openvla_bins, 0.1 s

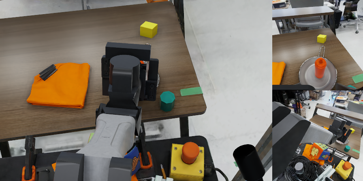R -10 -22 897, 10 -50 86, 99 8 -6, 74. Camera 819, 0 -58 -81

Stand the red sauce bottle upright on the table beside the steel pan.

128 128 128 129 128 128 255
